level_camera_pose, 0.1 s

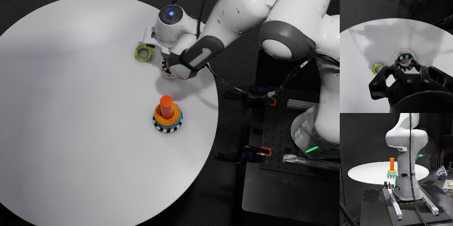R 0 1445 626, 0 100 0, 54 0 -84, 60. Camera 1489, 0 96 29, 100 0 0
R500861407500600500554500416060

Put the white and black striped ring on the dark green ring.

R500861407500600500554500416088
